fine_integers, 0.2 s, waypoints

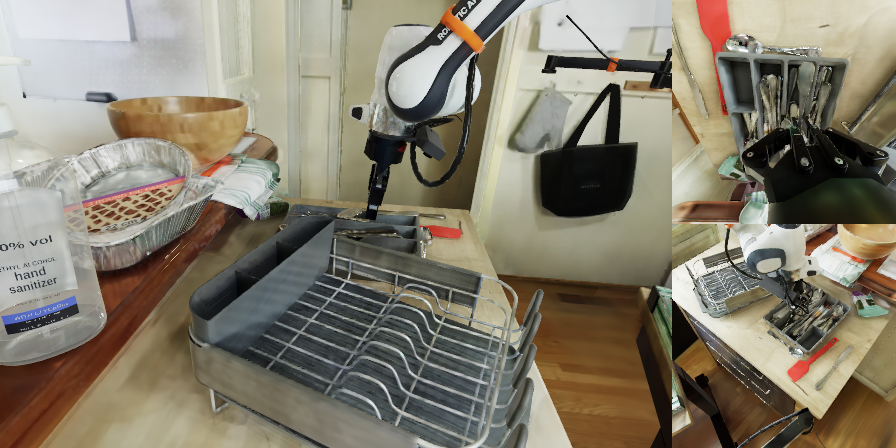R 614 -145 113, 12 1 -99, -28 96 -3, 12. Camera 381 608 451, 35 -84 -43, -92 -40 3
61420,-14467,11275,-4367,29928,-145,1236

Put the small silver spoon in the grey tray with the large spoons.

65384,-12978,9955,-3854,29912,344,0
